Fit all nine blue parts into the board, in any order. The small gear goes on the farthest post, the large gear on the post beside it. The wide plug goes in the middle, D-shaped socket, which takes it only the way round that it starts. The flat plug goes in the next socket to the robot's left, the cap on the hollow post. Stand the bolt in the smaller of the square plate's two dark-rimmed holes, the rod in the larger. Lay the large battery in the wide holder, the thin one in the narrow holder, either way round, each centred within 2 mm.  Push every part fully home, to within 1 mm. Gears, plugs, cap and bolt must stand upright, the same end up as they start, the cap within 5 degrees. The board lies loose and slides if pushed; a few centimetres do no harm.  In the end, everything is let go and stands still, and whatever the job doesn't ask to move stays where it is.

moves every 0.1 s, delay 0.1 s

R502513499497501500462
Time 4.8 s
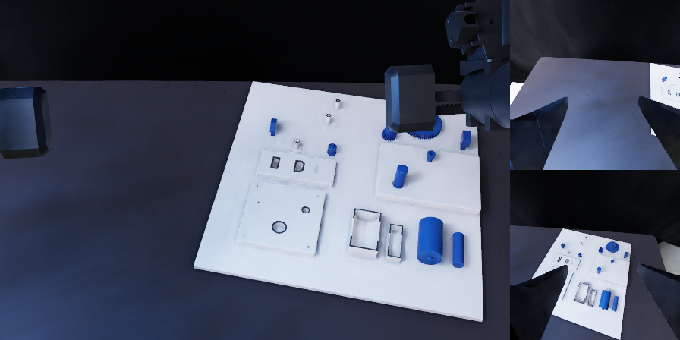C550 R553613371494566575600500508086 L428611361492563577600501509086

R504526498495503501462
R506543495489505501477
R507554494484507502500
R508562493479510502508
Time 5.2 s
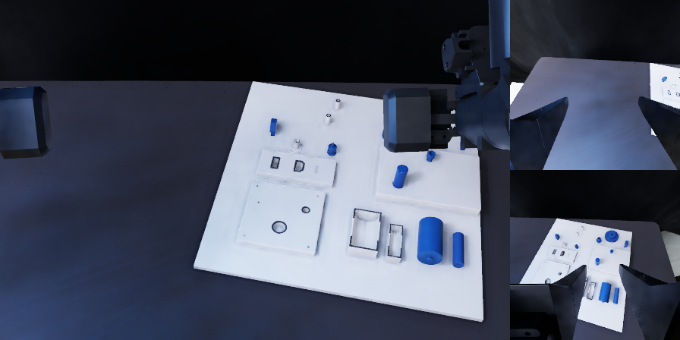C550 R554625370497573568600501503045 L428611361492563577600501509086

R508565493476511502500
R509564493476511502500
R508563493477511503500
R505554496483509502500
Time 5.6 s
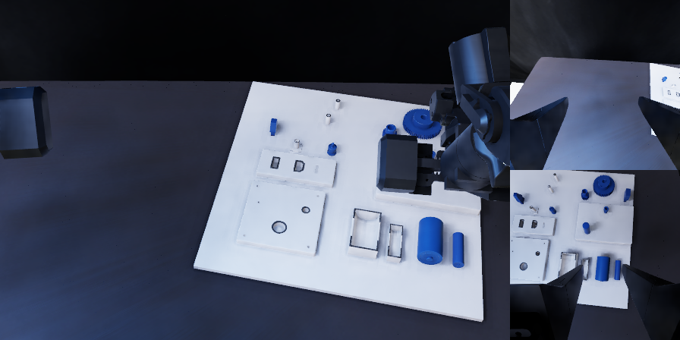C550 R558654366504593537599501486047 L428611361492563577600501509086

R503545497488506501500
R501532499493503501500
R500523500496502501500
R499511501
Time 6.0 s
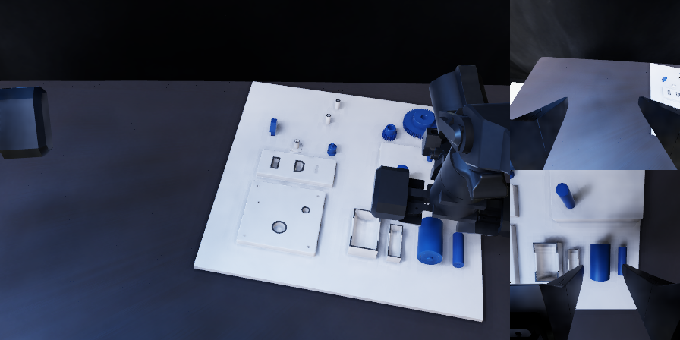C550 R559668365506597525598500479047 L428611361492563577600501509086

R500504500
hold
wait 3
R499506501
R497513502
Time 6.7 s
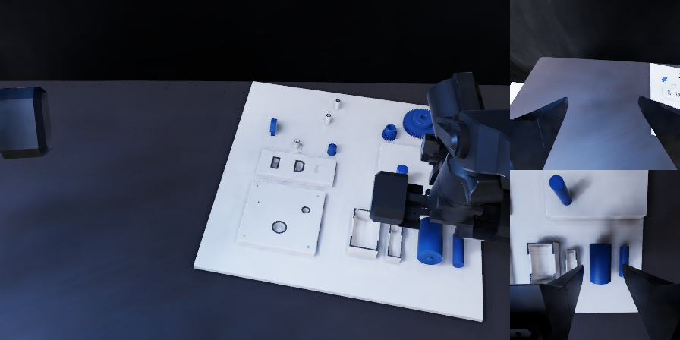C550 R559670365506597525598500479047 L428611361492563577600501509086

R498515501
R499514500
R500511501
R500508501
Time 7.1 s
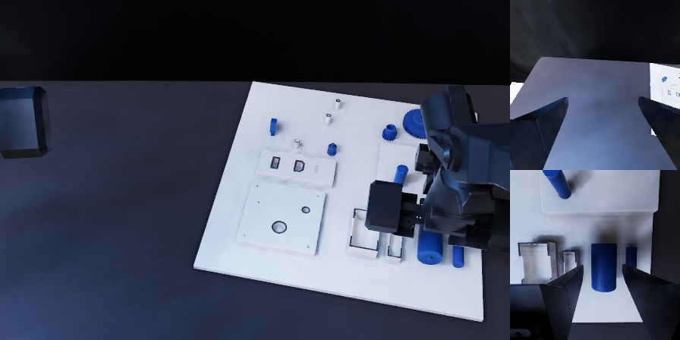C550 R559675365505597525598500479047 L428611361492563577600501509086

R500504500
hold
hold
hold
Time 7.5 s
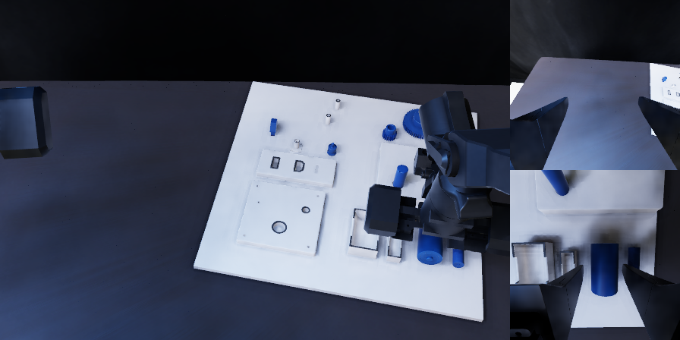C550 R559676365505597525598500479047 L428611361492563577600501509086

R500500500500501500475
R500500500500501500475
R500500500500500500488
R501500500500500500494
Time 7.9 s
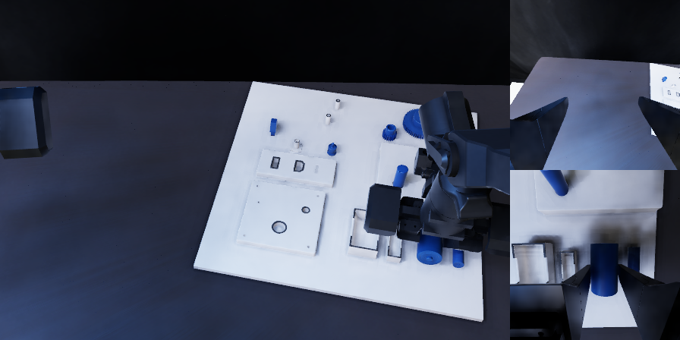C550 R559676365505597525598500478029 L428611361492563577600501509086

R500500500500500500494
R500500500500500500494
R500500500500500500504
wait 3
R499491500
R499482500
R488476503
R476476505
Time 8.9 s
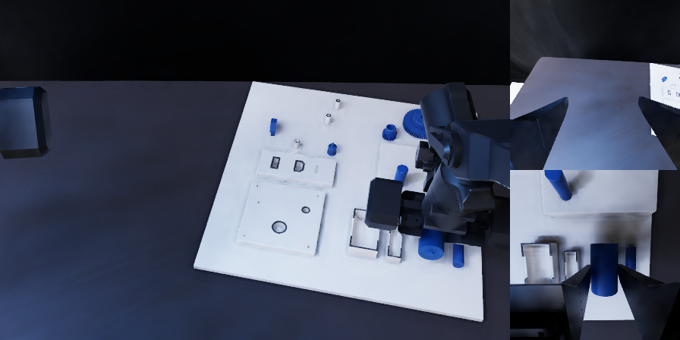C550 R557671366505597524598500479029 L428611361492563577600501509086

R464484508
R459492510500500501500
R462500509
R467502507
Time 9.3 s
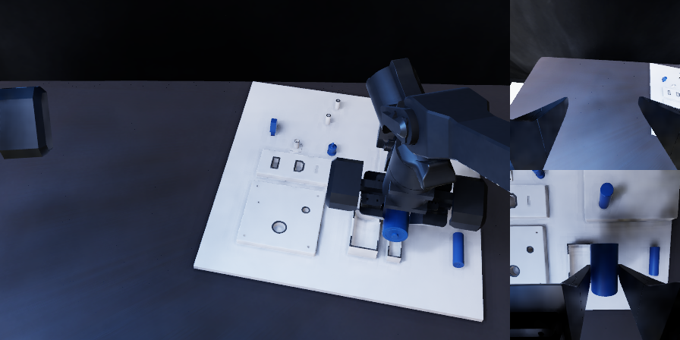C550 R542667369505597525598501479029 L428611361492563577600501509086

R481507505
R491511502
R499508501
R499503500
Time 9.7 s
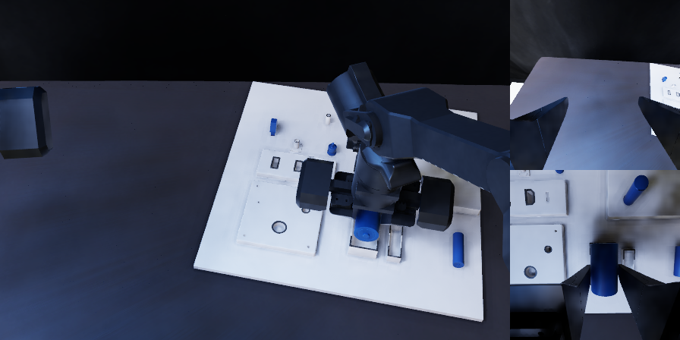C550 R537670370505597525598500479029 L428611361492563577600501509086

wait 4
R501502500
R501504501
R500507500
R500509500
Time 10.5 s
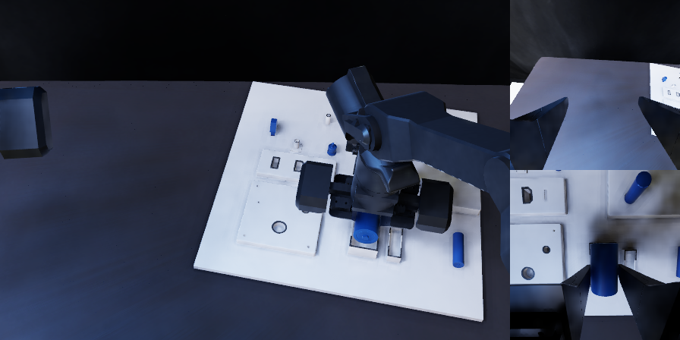C550 R537671370505597525598500479029 L428611361492563577600501509086

R500506500
R500503500
hold
hold
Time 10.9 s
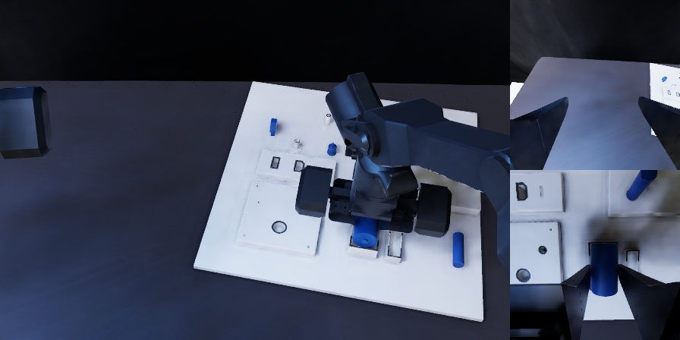C550 R537673370505597525598500479029 L428611361492563577600501509086

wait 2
R500504499
R500507499
R500505500
R501502500
hold
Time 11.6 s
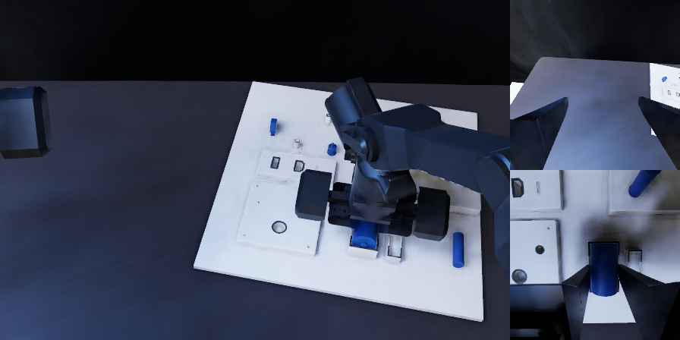C550 R537674370505597525598500479029 L428611361492563577600501509086

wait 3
R499499500500500500515
R499499500500500500515
R500491500500500500511
R501483500
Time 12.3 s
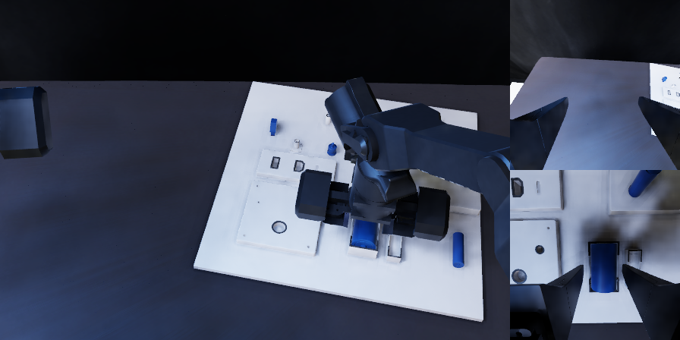C550 R537674370505597524598500479044 L428611361492563577600501509086

R513479497
R525481494
R541489490
R549496487
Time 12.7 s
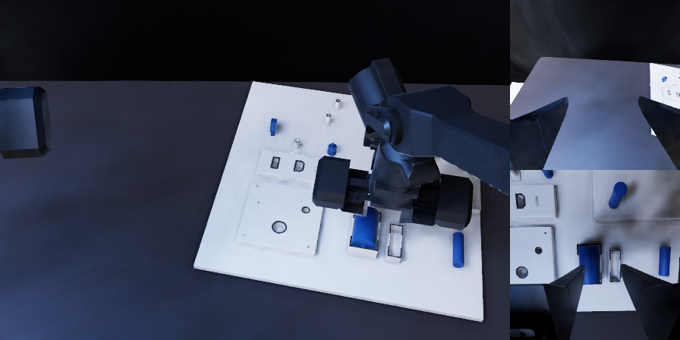C550 R546666368506597525598500478044 L428611361492563577600501509086

R552502487
R548503489
R537511491
R528516493
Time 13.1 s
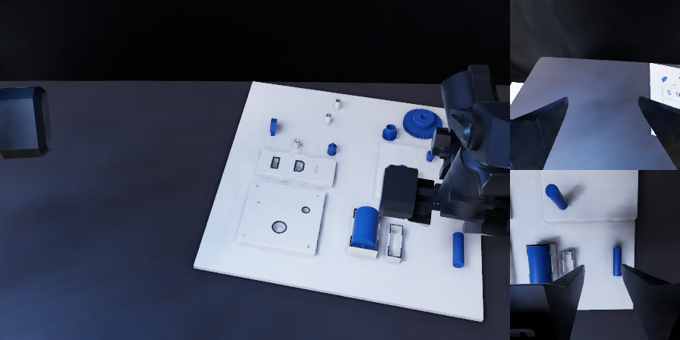C550 R565668364505597524598500478044 L428611361492563577600501509086

R514517497
R506516498
R500509500
R499503500
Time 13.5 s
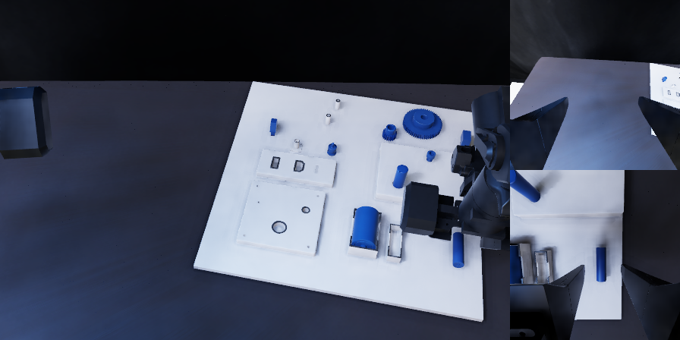C550 R569674363504597524598501478044 L428611361492563577600501509086

hold
hold
R499505500500500499484
R498509500500500499484
R498511499500500500495
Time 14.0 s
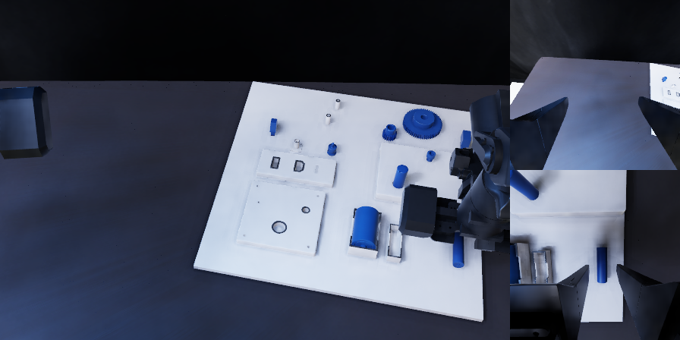C550 R568675363505597525598500479021 L428611361492563577600501509086

R500510500500500500507
R500507500
R500505500
R500503499
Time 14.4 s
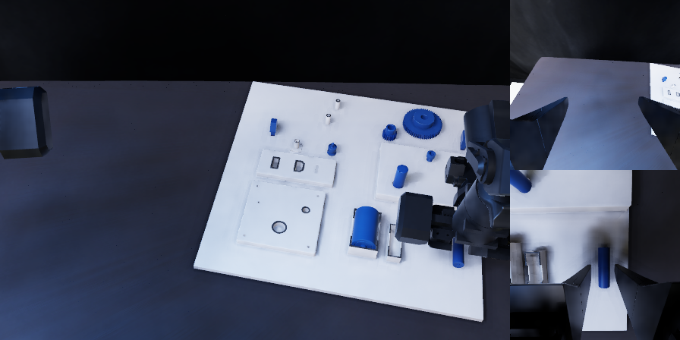C550 R568678363505597525598500479028 L428611361492563577600501509086

hold
hold
hold
hold
R500500500500500500479
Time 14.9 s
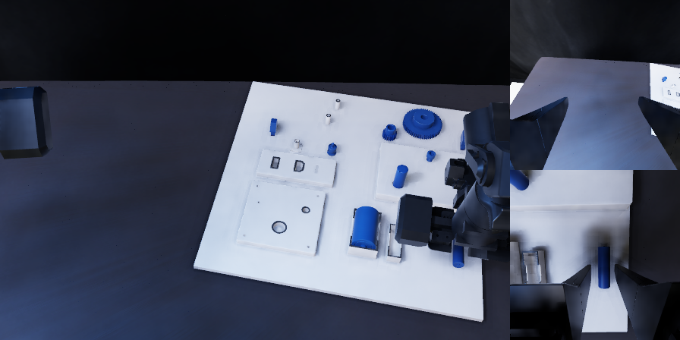C550 R568678363505597525598500479028 L428611361492563577600501509086

R500500500500500500479
R500500500500500500492
hold
hold
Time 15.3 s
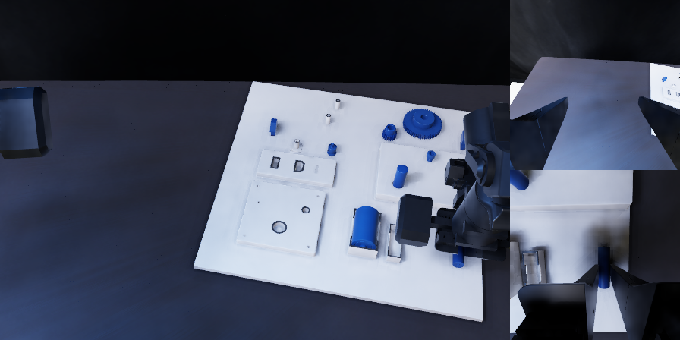C550 R568678363505597525598500479011 L428611361492563577600501509086

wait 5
R497489500
R495479500
R476478505
R458484508500500501490
R452493508
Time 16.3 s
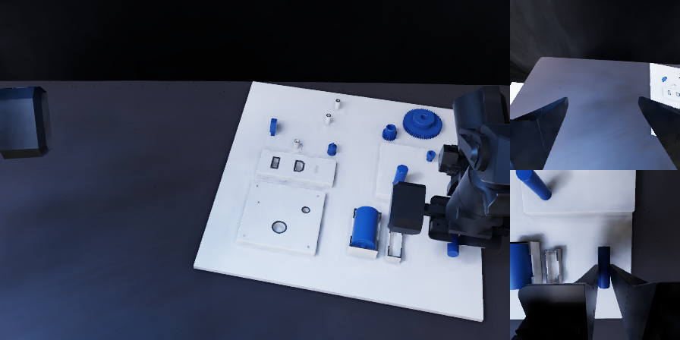C550 R562672364505597525598500479011 L428611361492563577600501509086

R457499507
R472507505
R484511503
R495509501
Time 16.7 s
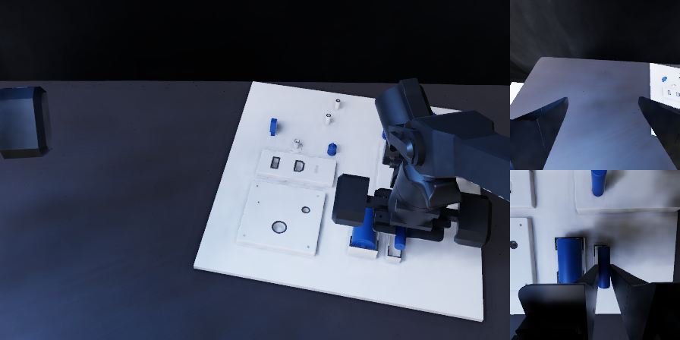C550 R548672366505597525598501479011 L428611361492563577600501509086

R498503501
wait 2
R501501500
R501503501
R500506501
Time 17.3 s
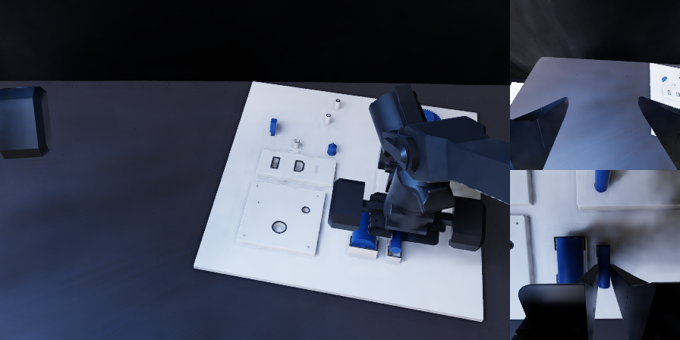C550 R547675366505597525598500479011 L428611361492563577600501509086

R500508500
R500505500
R500502500
hold
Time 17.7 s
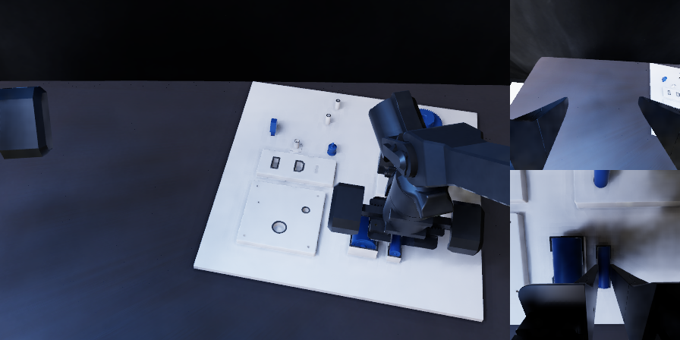C550 R547677366505597524598500479011 L428611361492563577600501509086

hold
R500499500500500501514
R500499500500500501514
R500489501502499500513
R500480502504498499500
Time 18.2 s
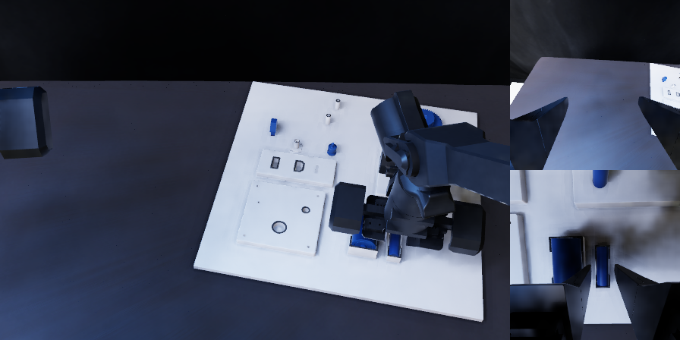C550 R547676366504597525598501479025 L428611361492563577600501509086

R502469512511493499500
R505463522518490498500
R509471535522488497500
R510484543523487497500
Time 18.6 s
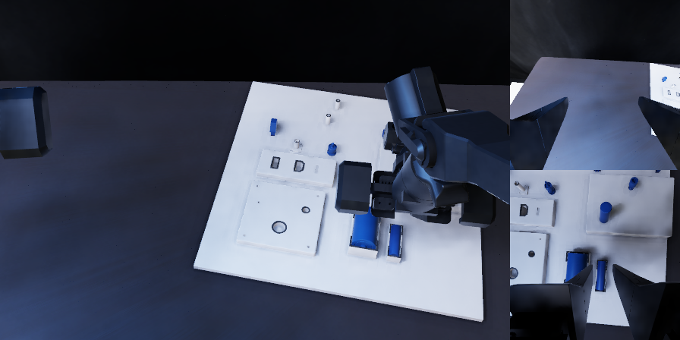C550 R549663374502589545600502491024 L428611361492563577600501509086

R510494544520488498500
R508497541517489498500
R506504528511493499500
R504509516506496500500
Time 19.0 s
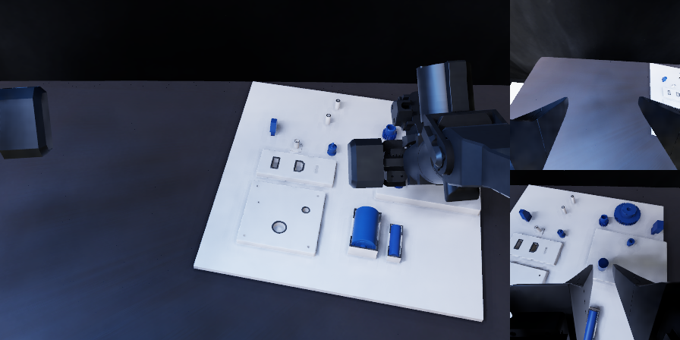C550 R552663391496576565600500506024 L428611361492563577600501509086

R501507506
R500503502
hold
hold
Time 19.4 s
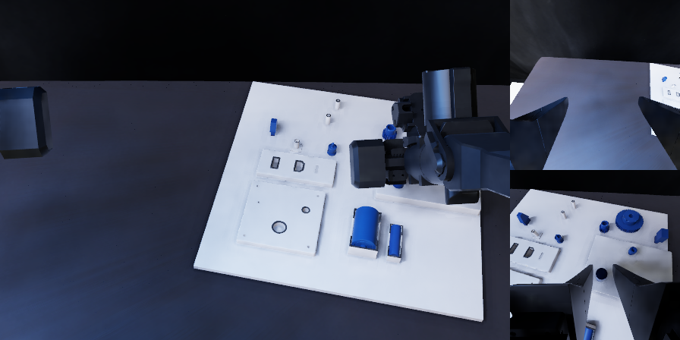C550 R552665392494575566600501507024 L428611361492563577600501509086

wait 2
R500509500500500500507
R499517500500500500507
R499520500
R499518500
R500513500
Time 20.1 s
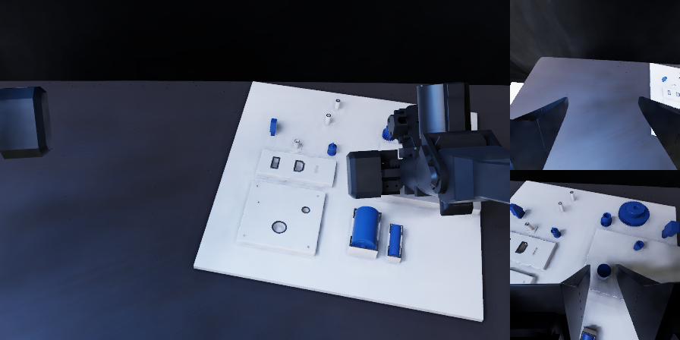C550 R552671392494575566600501508030 L428611361492563577600501509086

R500510500
R500505500
R500502500
hold
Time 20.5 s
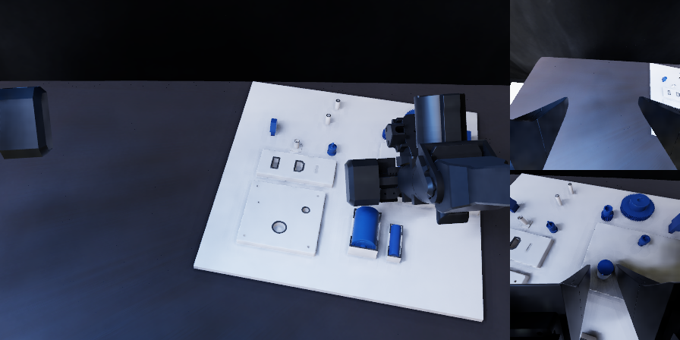C550 R552674392494575566600501508030 L428611361492563577600501509086

hold
R500501499500500500477
R500501499500500499477
R500500500500500500490
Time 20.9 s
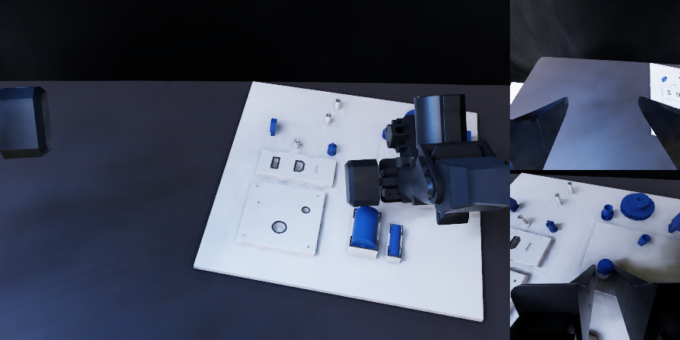C550 R552674392494575566600501508013 L428611361492563577600501509086

hold
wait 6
R500498500
R500495500
R500492501
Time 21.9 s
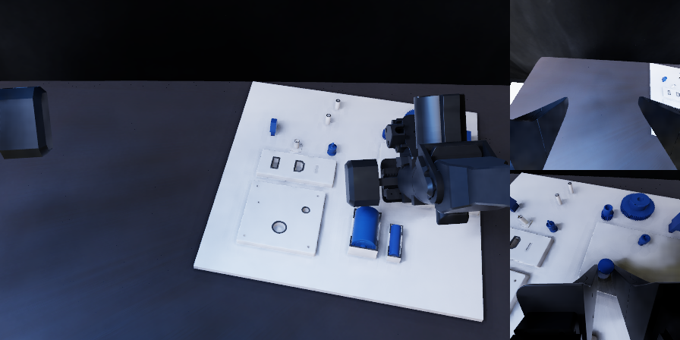C550 R552674392494575566600501508012 L428611361492563577600501509086

R500490501
R500489500
R500488500
R500488500
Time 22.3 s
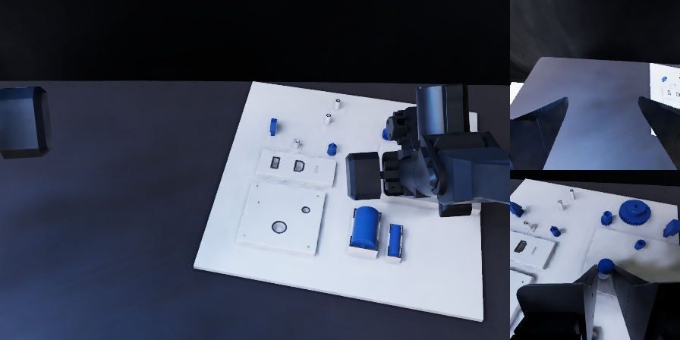C550 R552670392494575566600501508012 L428611361492563577600501509086

R500488500
R492488497500499500490
R484488494500497500490
R467492488501493500490
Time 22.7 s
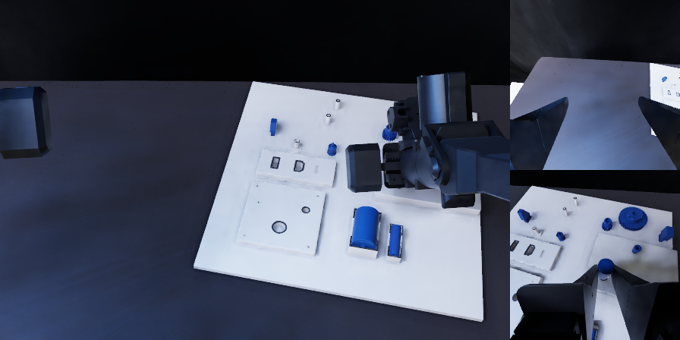C550 R549665391493575566600501510012 L428611361492563577600501509086

R455497482500489500490
R444500478500484500490
R440500476500482500490
R440500476500481500490
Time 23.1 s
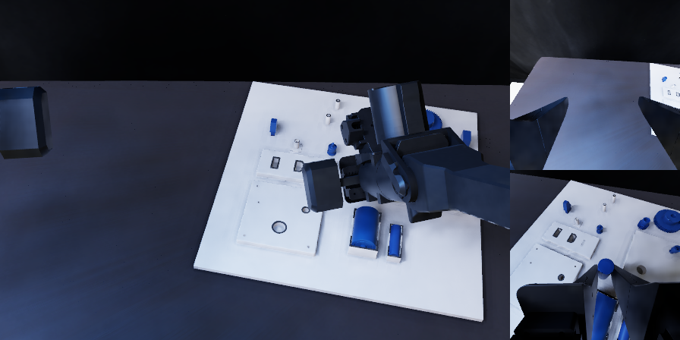C550 R532664384483575564597501525012 L428611361492563577600501509086

R441500477500482500490
R453506481500487500490
R461512485500490500490
R479516492500495500490
